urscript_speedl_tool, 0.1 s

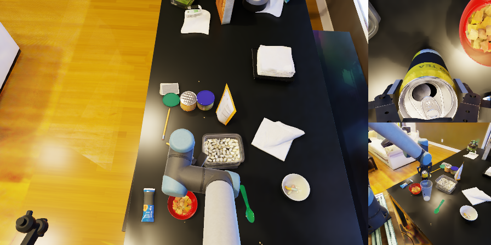R -7 987 300, 0 100 0, -50 0 -87, 54. Camera 1116, 0 89 46, 100 0 0

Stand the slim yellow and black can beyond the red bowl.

speedl(in_tool([0.001, 0.004, 0.001, 0.00, 0.00, 0.00]), a=5)
rq_move(33)
